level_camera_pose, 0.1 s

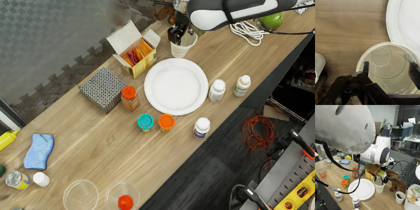R 89 887 644, 1 100 -2, -70 0 -71, 58. Camera 989, 0 91 41, 100 0 0
R522722411501600498430500429058

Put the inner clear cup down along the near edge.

R520724413500600500429500429058
